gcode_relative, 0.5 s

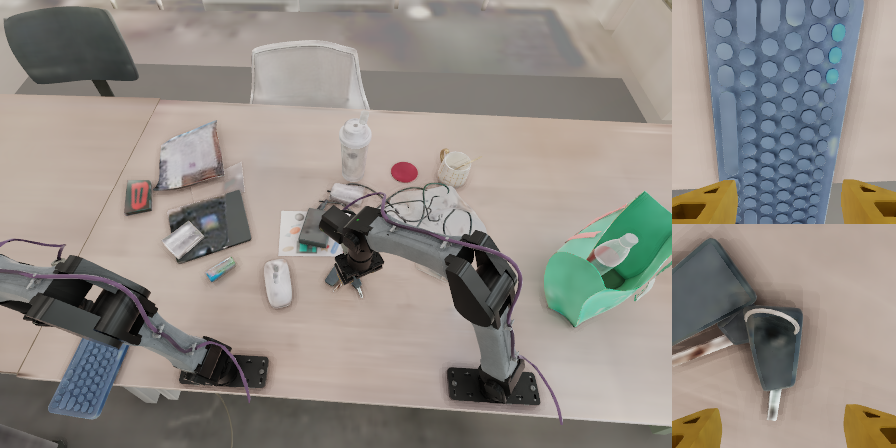R 244 7 59, 4 1 -100, 47 -88 1, 49. L 70 618 131, 3 -5 -100, -2 -100 5, 42. Camera -139 36 912, 53 3 -85, 6 -100 0

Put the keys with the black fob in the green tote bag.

T1 G91 G1 X-0.7 Y-0.4 Z-1.8 A0.1 B0.1 C0.6 S49.4
T2 G91 G1 X0.0 Y0.0 Z0.0 A0.0 B0.0 C0.0 S42.0
